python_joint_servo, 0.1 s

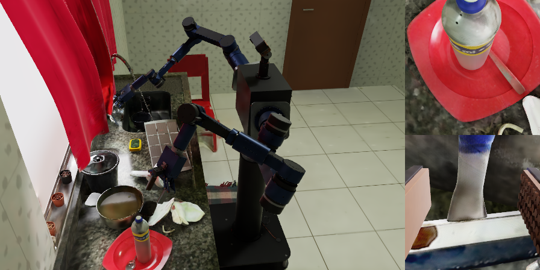R joints -23 28 -85 -149 -26 -108, 750 -475 278, 78 2 -62, 15 -98 15, 44. L joints -26 -10 -116 99 -90 118, 472 546 482, 49 29 -82, 50 -87 -1, 74. Torso joints 178. Base. Camera 402 1464 1360, -9 -82 -56, -99 11 0
right.servo_j([-0.405, 0.488, -1.475, -2.602, -0.446, -1.887])
right.gripper.move(0.044)
left.servo_j([-0.452, -0.181, -2.027, 1.728, -1.569, 2.053])
left.gripper.move(0.074)
torso.move(0.178)
base.move(0.000, 0.000, 0.000)

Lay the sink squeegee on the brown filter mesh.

right.servo_j([-0.406, 0.586, -1.335, -2.559, -0.410, -1.936])
right.gripper.move(0.041)
left.gripper.move(0.075)
base.move(0.000, 0.000, 0.001)
